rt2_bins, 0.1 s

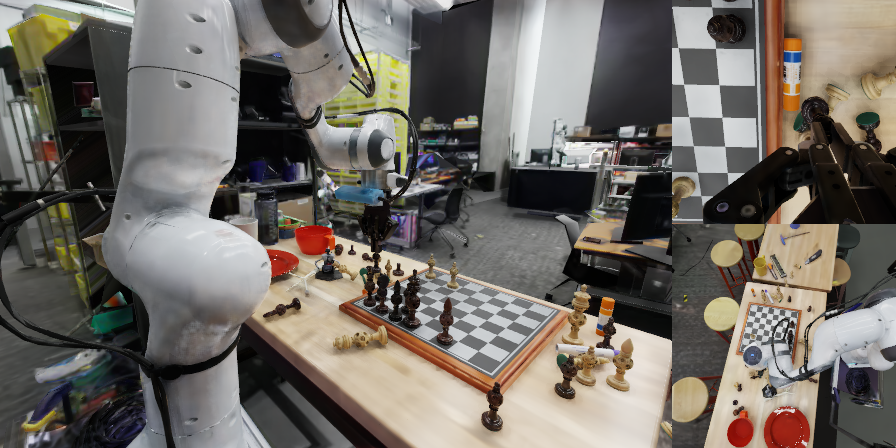R 542 175 113, 0 -1 -100, 0 100 -1, 9. Camera -97 -389 391, 64 73 -24, 75 -66 0

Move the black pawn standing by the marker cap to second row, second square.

0 128 128 128 128 128 128 254
